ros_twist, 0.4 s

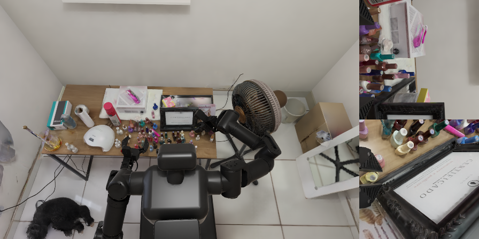R 447 -142 76, 27 43 -86, 85 -53 0, 20. L 375 244 125, 95 -12 -29, -14 -99 -3, 108. Camera -197 -9 1361, 49 -1 -87, -3 -100 0

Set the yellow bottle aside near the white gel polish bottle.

right_twist: {linear: {x: -0.002, y: -0.003, z: 0.026}, angular: {x: 0.01, y: 0.01, z: 0.00}}
right_gripper: {position: 0.000}
left_twist: {linear: {x: 0.000, y: 0.000, z: 0.000}, angular: {x: 0.00, y: 0.00, z: 0.00}}
left_gripper: {position: 0.108}
